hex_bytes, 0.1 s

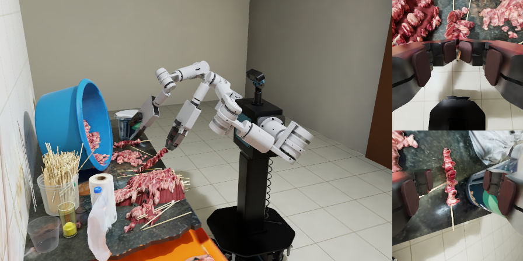R -407 758 2057, -59 72 36, -16 -54 82, 101. L -152 746 1750, -50 85 -17, -32 0 95, 14. Base. Head 0 26. Camera 1640, 0 34 94, 100 0 0

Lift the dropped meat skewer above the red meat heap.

80080080080080080000586C7F57DA7FD8047F0DF5800800800800800
